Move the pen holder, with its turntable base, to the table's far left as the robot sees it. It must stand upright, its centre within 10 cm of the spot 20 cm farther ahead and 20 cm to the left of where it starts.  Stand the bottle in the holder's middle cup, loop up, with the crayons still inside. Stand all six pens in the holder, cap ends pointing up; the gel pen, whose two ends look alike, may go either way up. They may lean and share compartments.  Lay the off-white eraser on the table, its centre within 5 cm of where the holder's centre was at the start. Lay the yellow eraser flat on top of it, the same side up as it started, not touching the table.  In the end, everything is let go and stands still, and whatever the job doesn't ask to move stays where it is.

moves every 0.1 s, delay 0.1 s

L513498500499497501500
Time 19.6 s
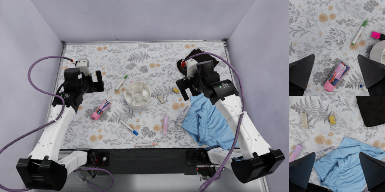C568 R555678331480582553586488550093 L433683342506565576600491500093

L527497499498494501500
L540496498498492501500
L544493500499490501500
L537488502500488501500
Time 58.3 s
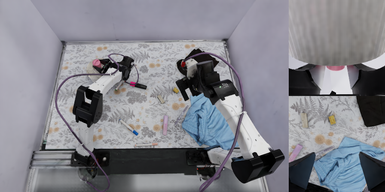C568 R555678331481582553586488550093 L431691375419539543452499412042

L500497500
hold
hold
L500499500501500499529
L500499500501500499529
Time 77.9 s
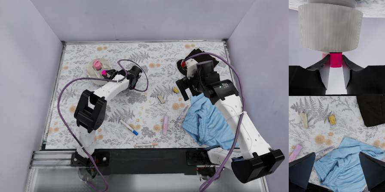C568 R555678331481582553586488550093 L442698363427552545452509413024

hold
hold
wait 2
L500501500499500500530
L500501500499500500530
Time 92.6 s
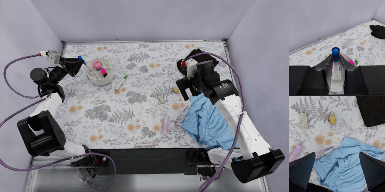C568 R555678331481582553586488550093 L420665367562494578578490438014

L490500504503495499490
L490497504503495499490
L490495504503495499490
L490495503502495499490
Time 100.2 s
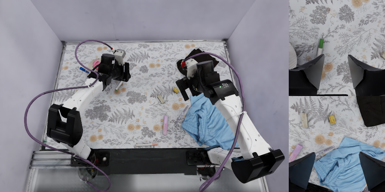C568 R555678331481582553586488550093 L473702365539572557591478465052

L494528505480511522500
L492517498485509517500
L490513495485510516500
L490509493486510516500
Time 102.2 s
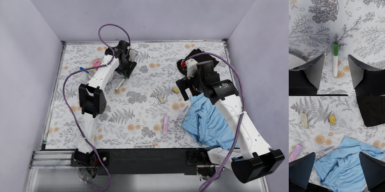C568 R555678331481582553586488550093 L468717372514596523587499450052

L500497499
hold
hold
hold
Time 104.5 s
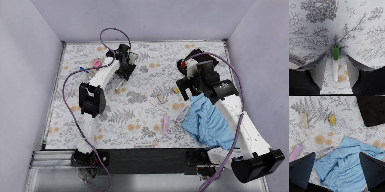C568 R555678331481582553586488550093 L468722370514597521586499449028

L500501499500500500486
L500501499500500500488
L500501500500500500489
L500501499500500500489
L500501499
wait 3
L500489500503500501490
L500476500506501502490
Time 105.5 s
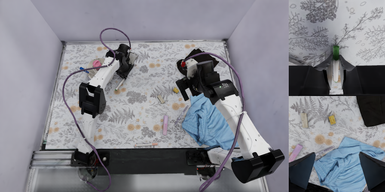C568 R555678331481582553586488550093 L468722370514597521586499449012

L500456502513501505490
L499437504520501507490
L501419509528502509490
L504428512525502506490
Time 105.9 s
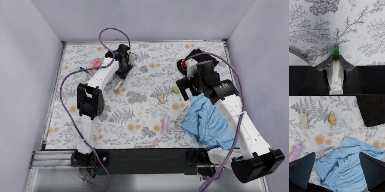C568 R555678331481582553586488550093 L466715368509596528585507448012

L504428515527501507490
L500437516526499509490
L497439515527497512490
L498432515530496512490
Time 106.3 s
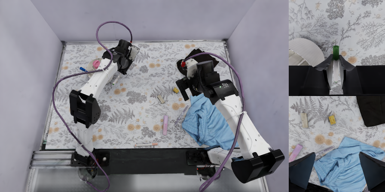C568 R555678331481582553586488550093 L467700371505589545583522449012

L498425518534496511490
L495424519535494511490
L493426521535492511490
L491430522535490510490
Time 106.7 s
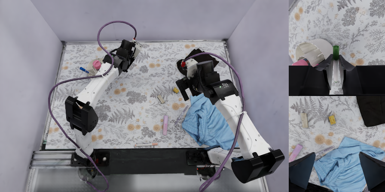C568 R555678331481582553586488550093 L468686374495576565580542457012

L490434522535489510490
L487436520534487509490
L485433520535485508490
L483432519536484506490
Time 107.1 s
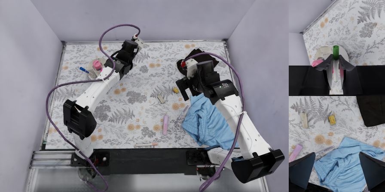C568 R555678331481582553586488550093 L466676379483556581576560474012

L481434517536483505490
L478436515536481504490
L477437514535480502490
L474440512535479500490
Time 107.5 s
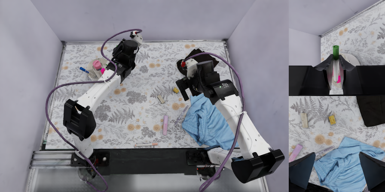C568 R555678331481582553586488550093 L461665385468529590571570503012

L472447511534478499490
L469460511531476498490
L467471511529476497490
L463481510526475495490
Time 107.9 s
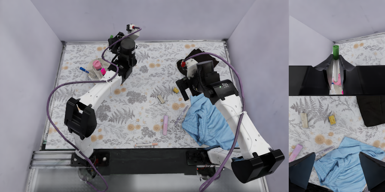C568 R555678331481582553586488550093 L456654389455506589568567529012

L461482508526474493490
L463481505526475489490
L465479503527475487490
L468484500527476485490
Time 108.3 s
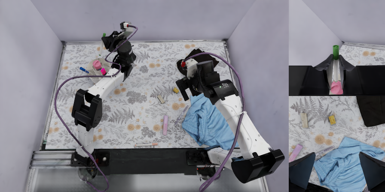C568 R555678331481582553586488550093 L447656393437492577559559555012

L469490498526477483490
L473506497521480484490
L477516496517484485490
L483515496513488488490
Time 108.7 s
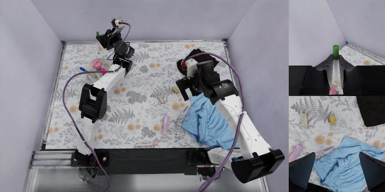C568 R555678331481582553586488550093 L439657394421487560552540576012

L489513496510493492490
L494509497508496494490
L496508498506498496490
L497511499504498497490
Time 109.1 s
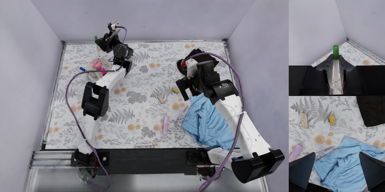C568 R555678331481582553586488550093 L436662393416488554548531582012

L497515500
L498516501
L498516501
L498515501
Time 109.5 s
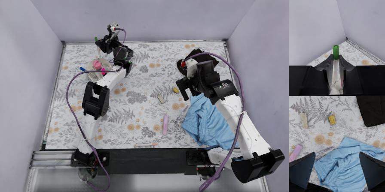C568 R555678331481582553586488550093 L436664393416488553548528583012

L498515501
L498513501
L498511501
L498508501
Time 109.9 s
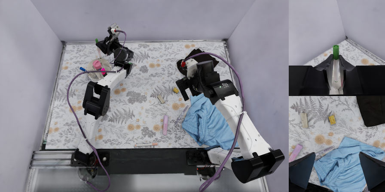C568 R555678331481582553586488550093 L436667393416488552548527583012

L498506501
L498506501
L498506501
L498505501
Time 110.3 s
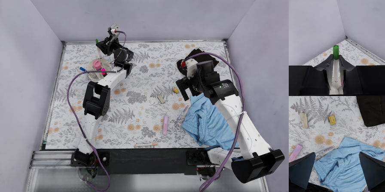C568 R555678331481582553586488550093 L436667393416488552548527584012

L498504501
L499502501
hold
hold
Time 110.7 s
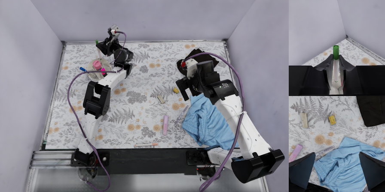C568 R555678331481582553586488550093 L435669393415488552547528584012

hold
L500498500
L500498500
L500498500
L500498500
L500498500
L500498500
L500498500
L500498500
L500498500
L500498500
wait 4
L501506498
L502514496
L501523496
L501533497
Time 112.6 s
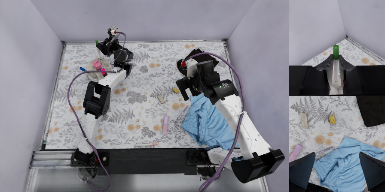C568 R555678331481582553586488550093 L435670393415488552547527584012

L500539497
L500541496
L499537495
L499527496
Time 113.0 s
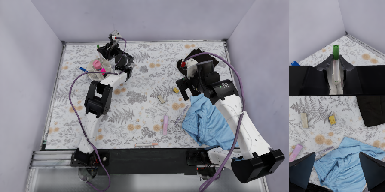C568 R555678331481582553586488550093 L435678392415488552547527584012

L498521496
L498519497
L498520497
L498521498
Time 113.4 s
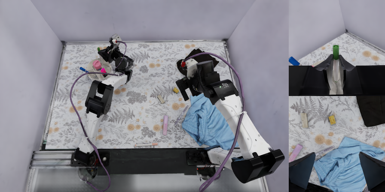C568 R555678331481582553586488550093 L435682391415488552547527584012

L498521498
L498521498
L498520497
L498518498
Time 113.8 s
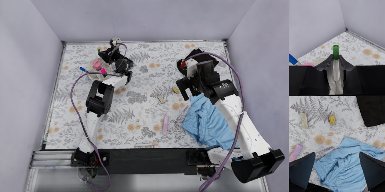C568 R555678331481582553586488550093 L434685391415488552547527584012

L498515498
L498512499
L499511499
L499511499
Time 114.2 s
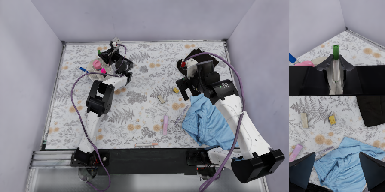C568 R555678331481582553586488550093 L434686390415488552547527584012

L499511499
L500510499
L500507500
L500503500
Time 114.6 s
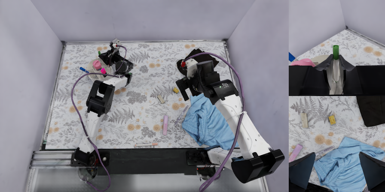C568 R555678331481582553586488550093 L434689390415488552547528584012

hold
L500498500
L500498501
L500498501
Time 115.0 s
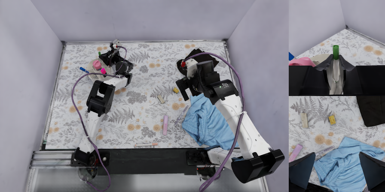C568 R555678331481582553586488550093 L434690390415488552547528584012

L500498501
L500498501
L500498500
L501498500
L501498500
L501498500
L500498500
hold
L501498500
L501498500
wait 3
R503499499501505501500 L500498501501501501529
R506498498502509503500 L500498501501501501529
R517497494504516505500 L507485501501501501527
R529495491506521506500 L513473501
R540493488508524506500 L520463500501505501500
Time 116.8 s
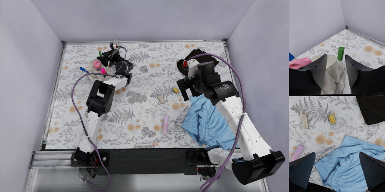C568 R558678329483582555590491542093 L434689390415488552547529583040

R544491487508524506500 L524454499502509501500
R535494490507519504500 L526457498501510501500
R535497489506518504500 L530460493502515501500
R536499489506517504500 L532467490503519501500
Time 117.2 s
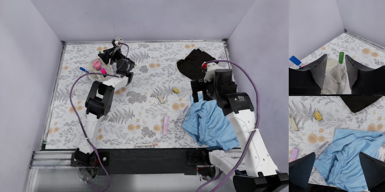C568 R571676325492577564598493521093 L439678389419487557552529580040

R533500489505516504500 L529481490501519502500
R533499489507516505500 L535486486501521501500
R529500489507516505500 L540489483501523500500
R522503491506513504500 L535493483501520499500
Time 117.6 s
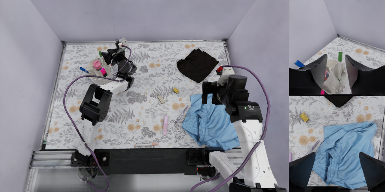C568 R581676321501574567600494504093 L445676385430486570563532570040

R517503494505511504500 L537493480502520498500
R512504498505509504500 L537495478502519496500
R511505499505508504500 L535500475500518497500
R508505500505507503500 L537501472500518496500
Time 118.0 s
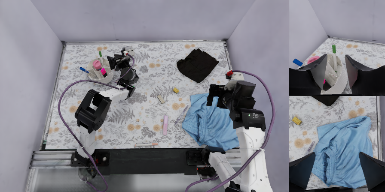C568 R589677318508571569600497490093 L456677378447487584576535554040

R504503501505505503500 L538501471500518495500
R502502502504504502500 L538504469499518495500
R502502503503503502500 L528501477500513495500
R501501503503503501500 L528502477500512495500
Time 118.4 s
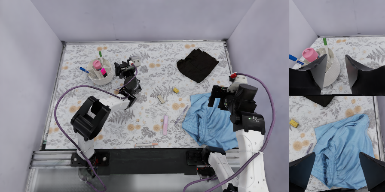C568 R590678317510570571599499487093 L466679370460490591584535541040

R500501503502502501500 L528505475499512495500
R500500503 L532509469497514495500
R500500503 L528505474498511495500
R500500503 L528503474498511495500
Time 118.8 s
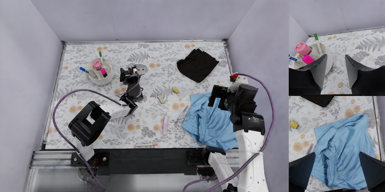C568 R590678317511569571599500485093 L474682363473494596589535528040

R500500503 L527505474498510494500
R499501502 L530510468496512495500
L525507474497510495500
L525506473497509495500
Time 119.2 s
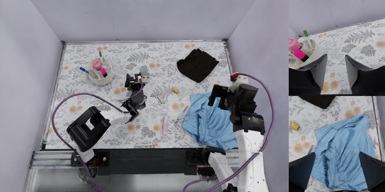C568 R590678318511569572599501484093 L483685355485498599593534515040

L525507473496509495500
L528511468494510495500
L525508473495509495500
L524507473495508495500
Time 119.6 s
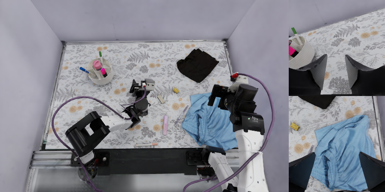C568 R590678318511568572599501484093 L493689346498504600595532500040

L523509473494508495500
L527512468493509495500
L523509473494508496500
L523509473494507496500
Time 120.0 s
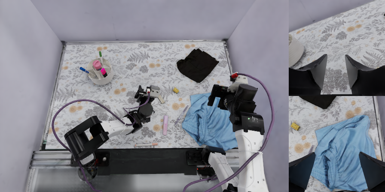C568 R590678318510568572599501485093 L501692339509510599595530488040

L523510473493507496500
L527511468492508496500
L523507473493507496500
L524505474493506495500
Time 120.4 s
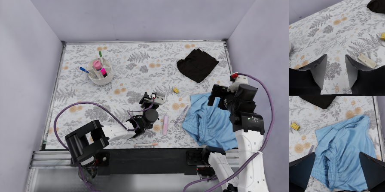C568 R590678318511568572599501485093 L507697332518517597593528478040

L525504475492506495500
L531503471491508494500
L529497476493506494500
L530497477492506494500
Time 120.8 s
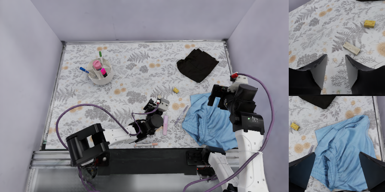C568 R590678318511568572599501484093 L516703322529527592590525464040

L531498476491506494500
L535501472489507494500
L538504469486509495500
L539508468484509497500
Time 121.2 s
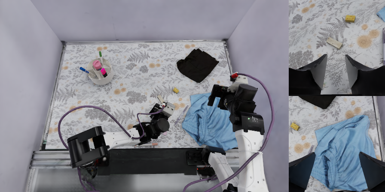C568 R590678318511568572599501484093 L523704316537534587588519455040

L533511473485507499500
L531515474484507501500
L527518475484507502500
L524515479485506502500
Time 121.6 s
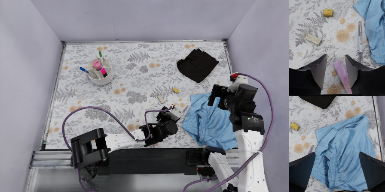C568 R590678318511568572599501484093 L533706308546546576583510444040

L522512482487505501500
L519511485490503501500
L517509487492502501500
L516507489494501501500
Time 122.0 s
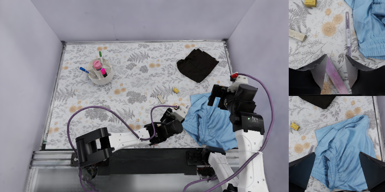C568 R590678318511568572599501484093 L539710304549556566579503438040

L513503493496500500500
L512502496
L511502498
L511503499501498499500
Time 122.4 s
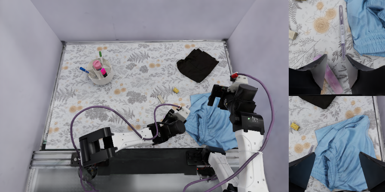C568 R590678318511568572599501484093 L541713301550561561577501436040

L512503499502497498500
L512500500502497498500
L511497501503497497500
L511494503503497497500
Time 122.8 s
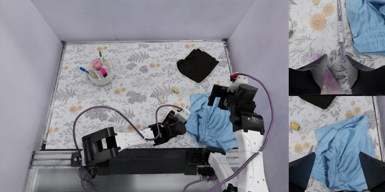C568 R590678318511568572599501484093 L541716300549563560577502436040

L510492504503497497500
L510492503503497496500
L510492503503497497500
L509493503503497497500
